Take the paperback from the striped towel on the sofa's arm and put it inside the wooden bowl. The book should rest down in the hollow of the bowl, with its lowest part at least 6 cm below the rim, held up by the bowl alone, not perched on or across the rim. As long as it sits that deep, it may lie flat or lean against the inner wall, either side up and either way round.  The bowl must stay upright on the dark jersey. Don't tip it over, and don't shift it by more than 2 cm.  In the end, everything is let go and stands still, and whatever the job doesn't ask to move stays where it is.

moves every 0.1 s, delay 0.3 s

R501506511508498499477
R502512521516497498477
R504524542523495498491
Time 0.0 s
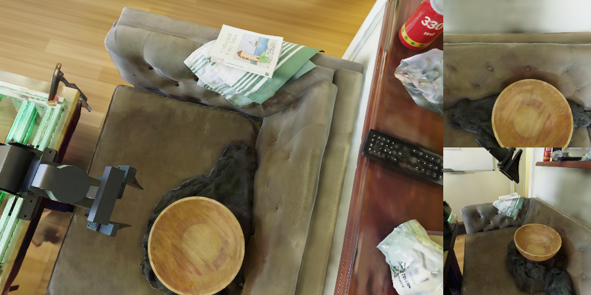C575 R459689271575563480475499403067

R503539558528495499508
R503551573533494502500
R503554581535493503500
R502553583536493503500
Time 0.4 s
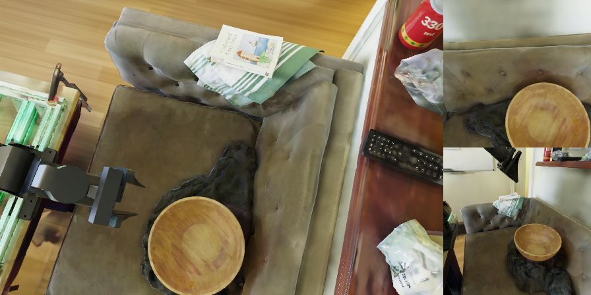C575 R462691278579560491478514403050

R501553582537494504500
R500555581537494506500
R499560580537494510500
R499563580536493512500
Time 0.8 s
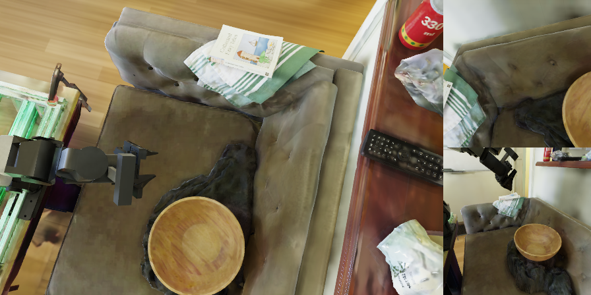C575 R467703302584552517490544411050

R499563578535493513500
R500562575534493514500
R501562573533493515500
R506560569531494515500
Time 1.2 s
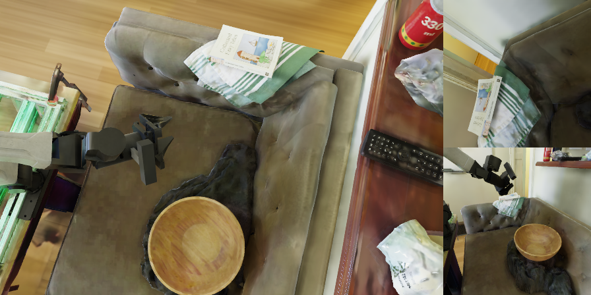C575 R475716330583534543504575434050

R511557567528494515500
R523543559520496512500
R532529552513498509500
R533518539508501506500
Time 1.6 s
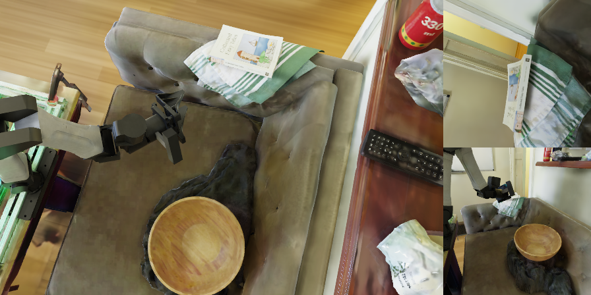C575 R479731351578523558505590457050

R531517530504502505500
R521522520501502506500
R514524514500502506500
R504523508499501506500
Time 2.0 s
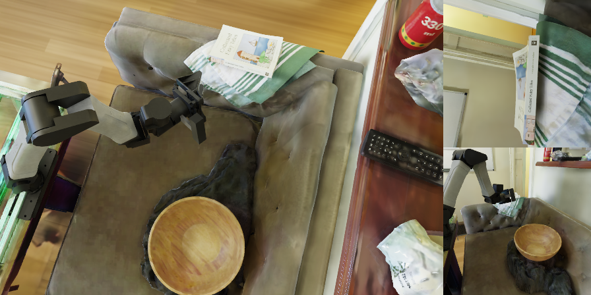C575 R492735367576518563504595468050

R499522505499501506500
R496521503499501506500
R496521502499501506500
R496521502499500506500
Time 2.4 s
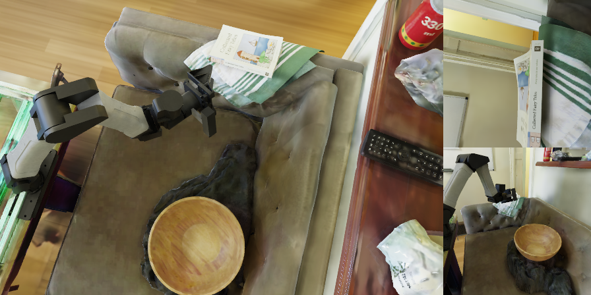C575 R496736369576518562503595469050

R495521502499500506500
R495518502499500505500
R497511502499500503500
R498505500
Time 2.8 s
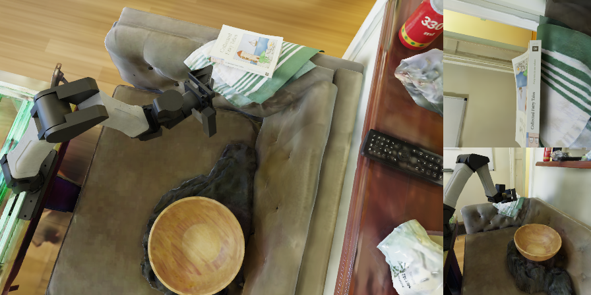C575 R495739369576521562500595468050

R500502499
hold
hold
R507503506
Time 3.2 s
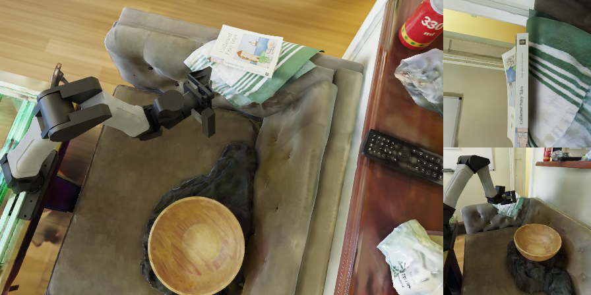C575 R495741370576522562498595468050

R513505512501500501500
R520505519
R521503522
R520500520
R518499517
R516499513
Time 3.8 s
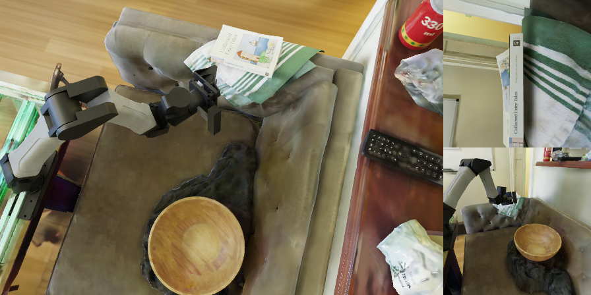C575 R500744375575524562496595468050

R514499511
R512499511
R511498511
R508497509
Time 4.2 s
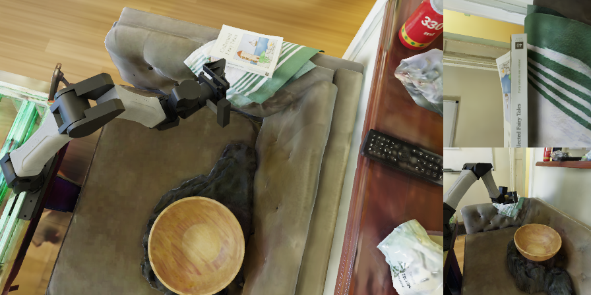C575 R505745379575523562497595468050

R507497508
R507497507
R507498508
R505498506
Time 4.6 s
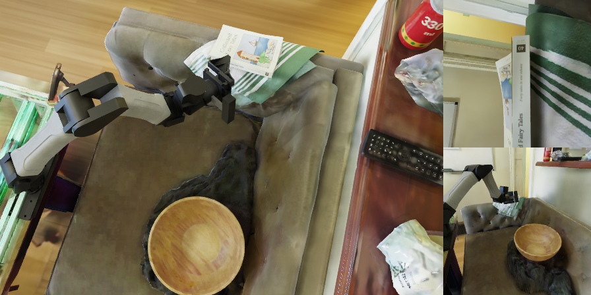C575 R508745382575523562497595468050

R505497507
R506497507
R506496507
R504497505
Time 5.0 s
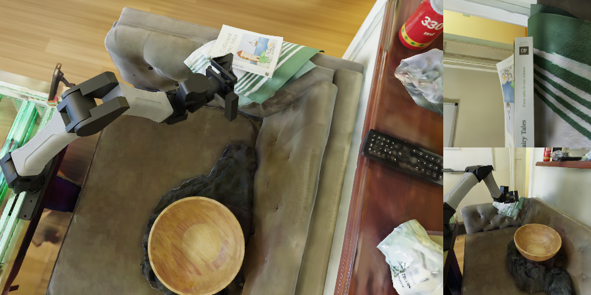C575 R510745383575523561497595468050

R502498504
R501499503
R501499502
R501498502
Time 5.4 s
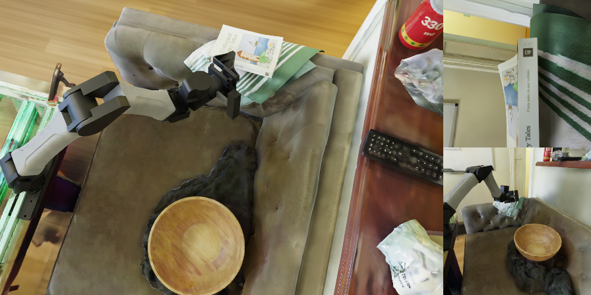C575 R511744384576523561497595468050

R501498502
R500498502
hold
hold
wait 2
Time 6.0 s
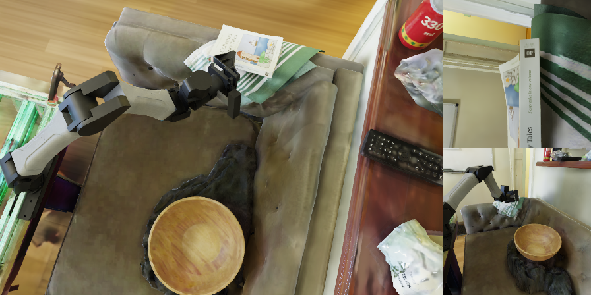C575 R511744385575523562497595468050

hold
R501500500500501500460
R501500500500501500460
R500500500501500500464
R500499500501500500479
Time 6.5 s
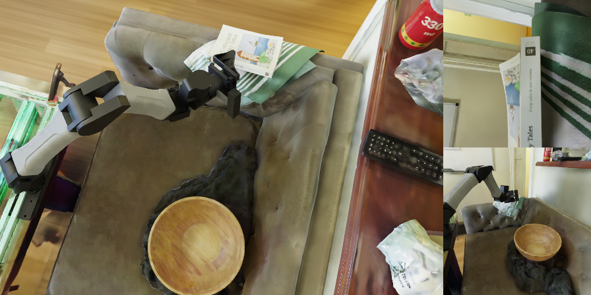C575 R511744385575523562497595468036

R500499500501500500479
R500499500500500500479
hold
hold
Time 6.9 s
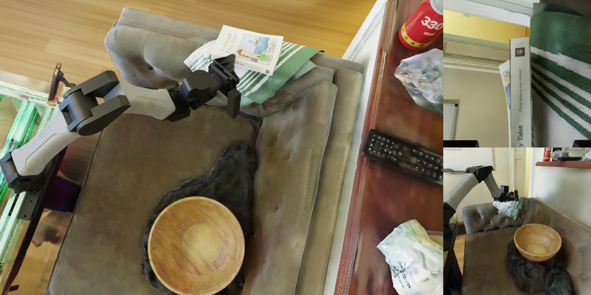C575 R511745385576523561497595468022

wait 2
R500488501
R501478501
R500463500
R499448498
R495440483
R492435468503500496490
R488435446503501495490
R488434427504502494490
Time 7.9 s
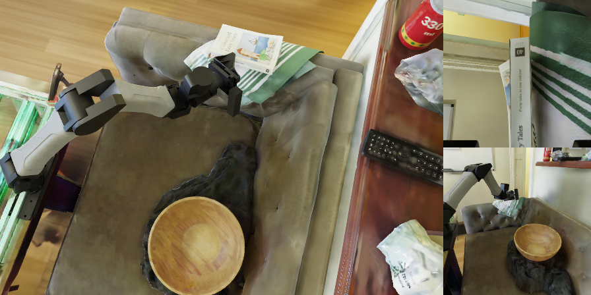C575 R510742385574529560491593465021

R487439410503509497490
R484447404501513500490
R479453405500519504490
R477456409499522507490
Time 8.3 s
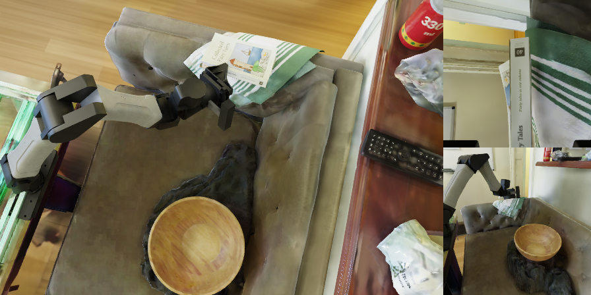C575 R505733364576533556485593466021

R478459408499526508490
R480462406499529507490
R482466402498531508490
R481472400497532509490
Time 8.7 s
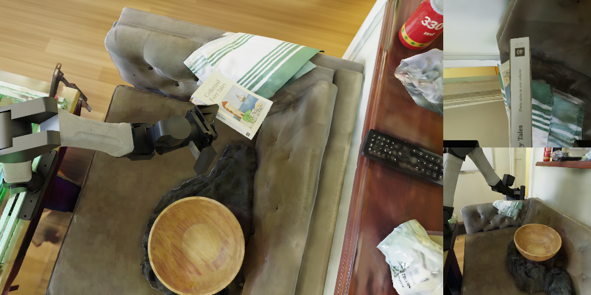C575 R497729333579549536461586468021

R481477401496531509490
R480481402496531509490
R481485406496528508490
R485483409495525505490
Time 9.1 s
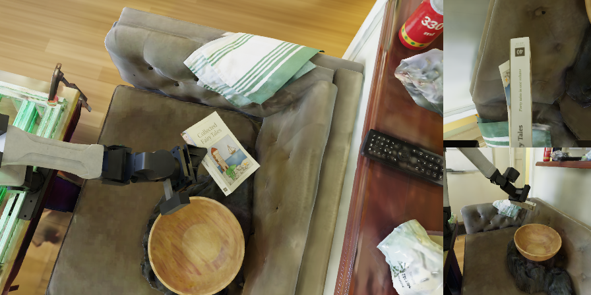C575 R489727300575566506435574483021

R492483417494519499490
R495489425494513496490
R493507443495505496490
R492524457497500497490
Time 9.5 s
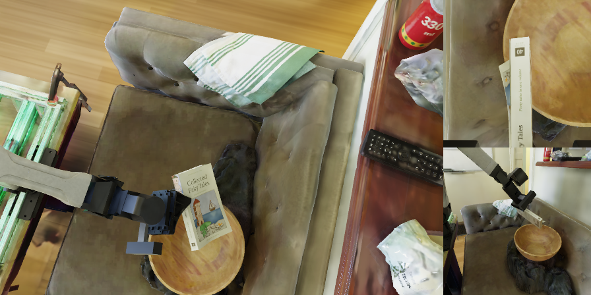C575 R479732268560578481421561505021

R490535478499496498490
R486544494501495500490
R485544504502494501490
R488540507502495501490
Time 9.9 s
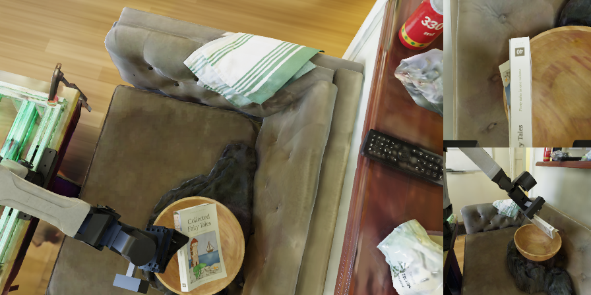C575 R479737252561574472424565507021

R490528505501496499490
R492520503501497498490
R494509503501497498490
R495502502501497499490
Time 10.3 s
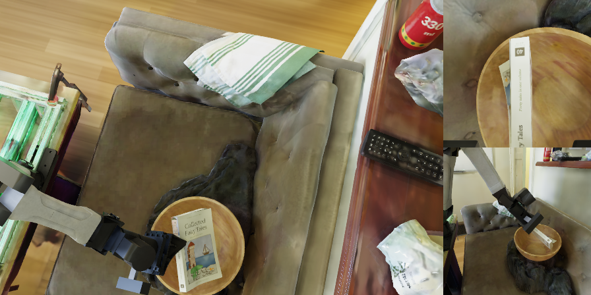C575 R476754253560576475422563506021

R497497502500497498490
R498495502500497498490
R498495501500497498490
R498495502500497498490
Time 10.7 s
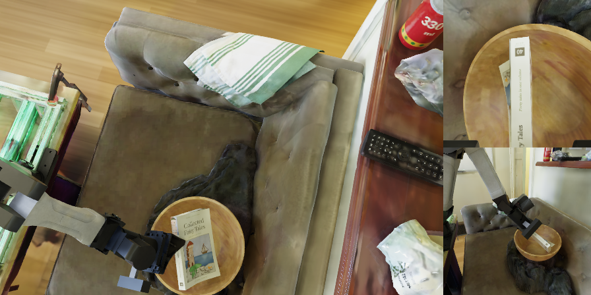C575 R475757253559577475422562507021

R498495501500498498490
R498495501
R500494500
R502493499
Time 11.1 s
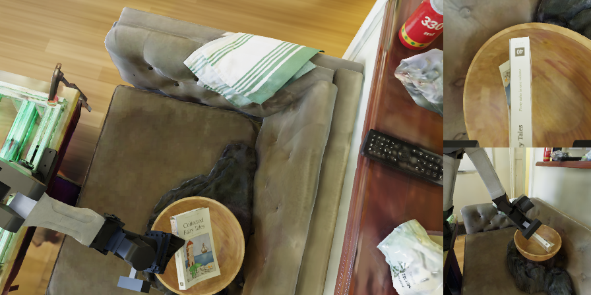C575 R474757253560577477422562506021

R503492498
R503492498
R503493498
R502494498
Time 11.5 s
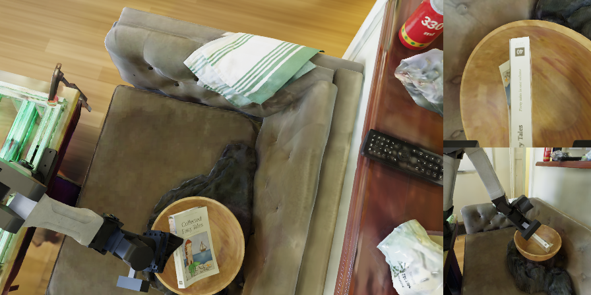C575 R474757254560577478422562505021

R501497499
hold
hold
hold
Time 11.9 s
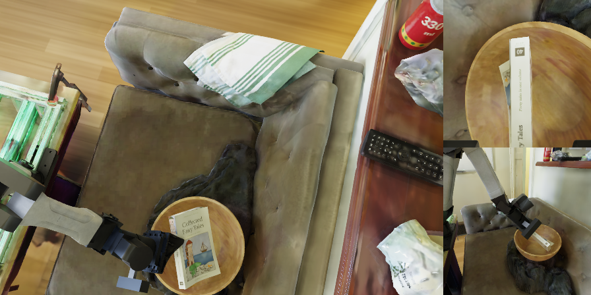C575 R474756253561576477423564505021

R499503500
R497505500
R495507500
R493511501
R493513501
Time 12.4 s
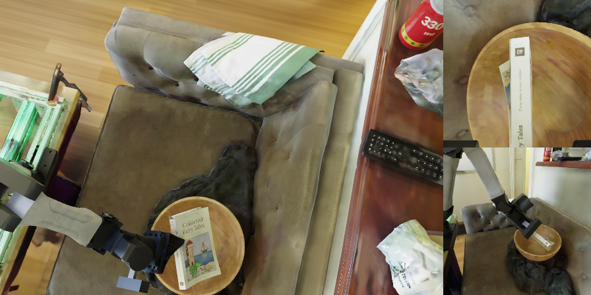C575 R475755253562575476424565504021

R493513502
R492516503502499502490
R490519504502499503490
R490520504502499504490
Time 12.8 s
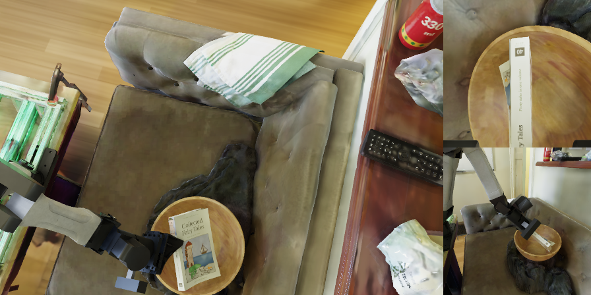C575 R474755252563574475425566504021

R490522505502499504490
R489524505503499504490
R489525505503499505490
R487528506504499506490
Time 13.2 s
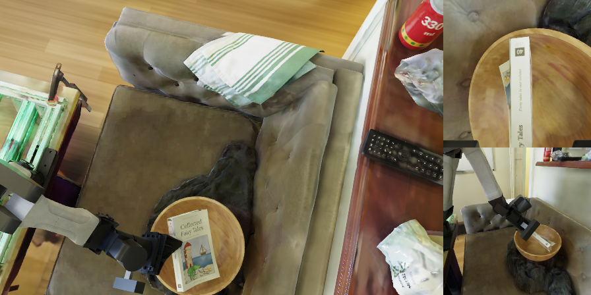C575 R473756252564572474426567504021

R487527506503499505490
R487526506503499505490
R487526506503499505490
R487527506503499505490
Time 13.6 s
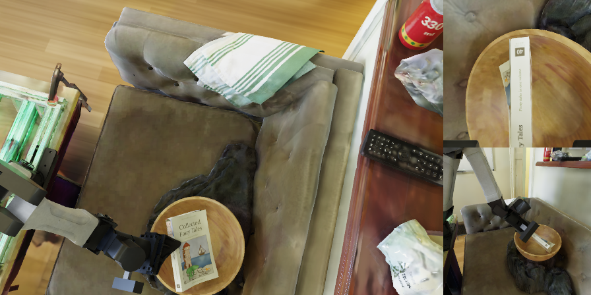C575 R471758252564572474426567503021

R487526506503499505490
R487526506504499505490
R487526506503499505490
R487525506503499505490
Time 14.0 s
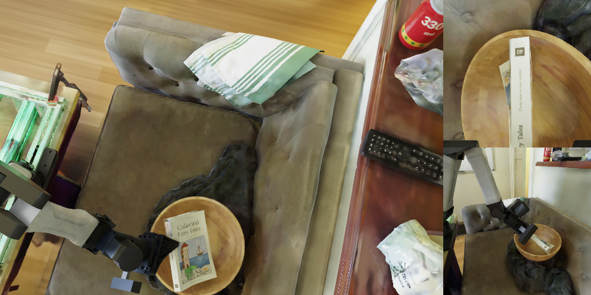C575 R470760252564572474426567503021

R486525507503499505490
R486526507504499505490
R487525507504499505490
R487526507504499505490
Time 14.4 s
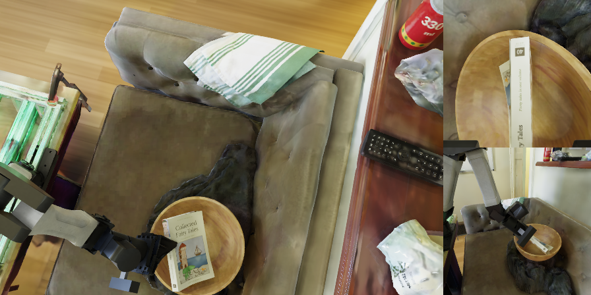C575 R468762251565572474426567503021

R486526507503499505490
R485526507503500506490
R486525507503500506490
R487524506503500506490
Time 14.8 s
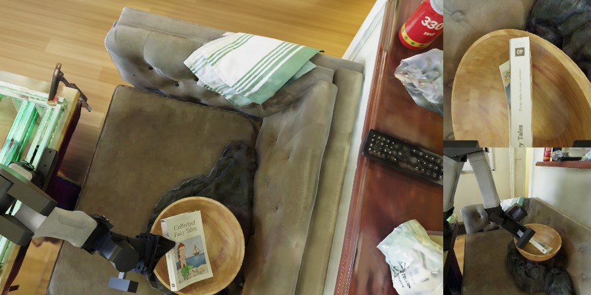C575 R467764252566571475427568503021

R488523505503500506490
R500500500500500500490
hold
hold
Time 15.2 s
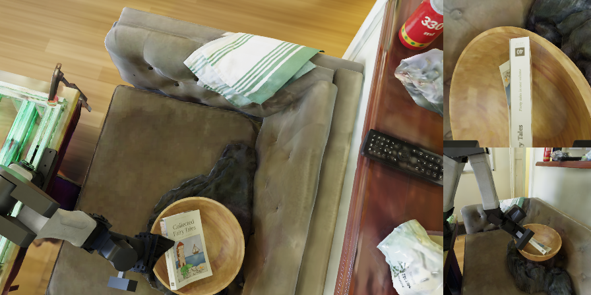C575 R467764252566571475427568502021

hold
R499501500500500500525
R499501500500500500525
R499501500500500500523
R497505501
R496507501
R496507501
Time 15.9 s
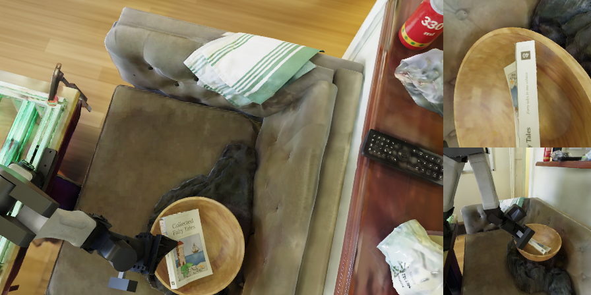C575 R468763252567570475428570501047

R496507501
R496506501
R491501503
R486495505
R480483508
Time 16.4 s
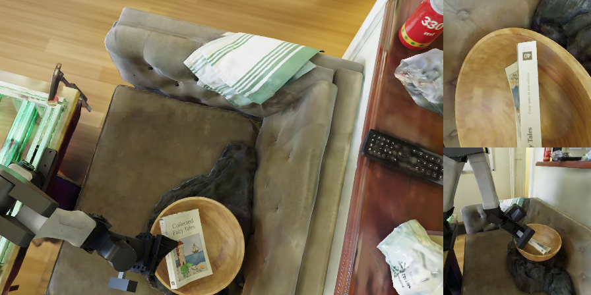C575 R468763252567570475428570502046

R480469508
R478457508
R475452509
R477449509498498498500
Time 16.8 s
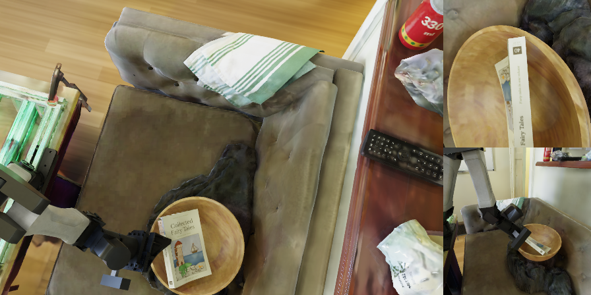C575 R460758254565572475426567505046

R480447508498498498500
R487455506498497498500
R493464504497497498500
R501477501497497498500
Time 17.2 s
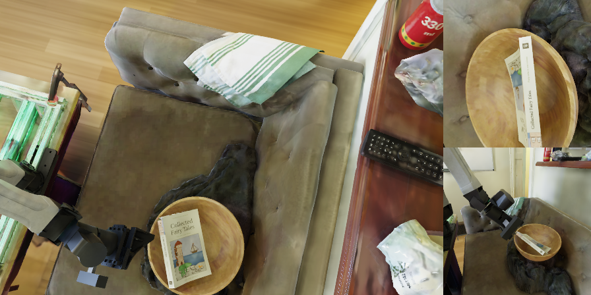C575 R452743257564573475426567506046

R505484498497498497500
R507488496498498498500
R506490497498498498500
R506490497498498498500
